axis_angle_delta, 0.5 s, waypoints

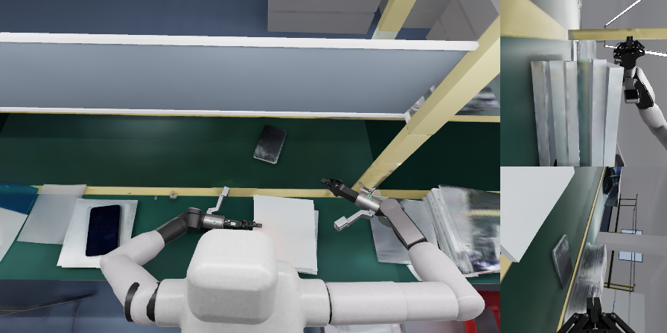R 429 -299 180, 60 76 -26, 16 20 97, 0. L 275 -51 59, -14 -99 -2, 1 -2 100, 70. Camera -17 -6 1175, 45 -1 -89, 1 -100 1

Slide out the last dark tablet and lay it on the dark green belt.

right position: 0.0 0.0 0.0; rotation: 0.47 -0.50 -0.72 0.1
left position: -0.1 -1.4 -0.1; rotation: 0.91 -0.37 0.21 0.4; gripper: 7.0
